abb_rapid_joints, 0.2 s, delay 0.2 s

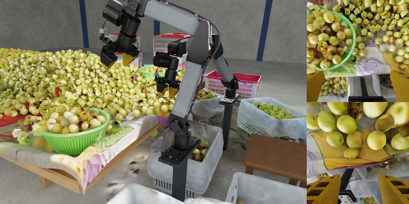R joints 64 130 122 -69 -2 86, 214 99 474, 7 22 -97, -37 -90 -23, 51. L joints 14 77 98 -84 6 12, 271 396 670, 47 0 -88, 0 -100 0, 93. Camera -302 1019 823, 51 -79 -34, -84 -54 0
T_ROB_R: MoveAbsJ [63.9,130.4,122.3,-68.5,-1.7,86.2], vmax, fine, tool0;
T_ROB_R: g_MoveTo 50.9;
T_ROB_L: MoveAbsJ [13.6,76.7,97.5,-83.7,6.4,11.8], vmax, fine, tool0;
T_ROB_L: g_MoveTo 93.0;

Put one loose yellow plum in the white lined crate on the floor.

T_ROB_R: MoveAbsJ [65.0,135.7,123.7,-65.2,-0.2,91.8], vmax, fine, tool0;
T_ROB_R: g_MoveTo 49.7;
